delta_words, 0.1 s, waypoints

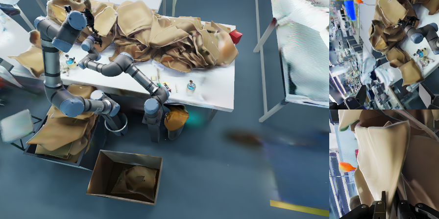R -667 1207 1470, 7 30 95, -14 95 -29, 16. L -537 667 907, -51 52 68, 14 84 -53, 88. Camera 2162, 1 89 45, 100 -1 0

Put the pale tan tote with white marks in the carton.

R right 3 up 19 near 5 tipaway 0 close 16 L right 0 tipaway 0
